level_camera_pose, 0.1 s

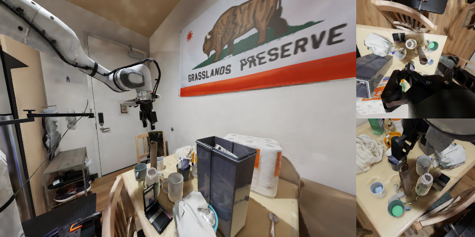R -174 135 585, 6 100 7, -73 -1 68, 87. Camera 530, 0 12 99, 100 0 0
R456534396506600507427499568087

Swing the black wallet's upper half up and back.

R456534396506600507427499568088
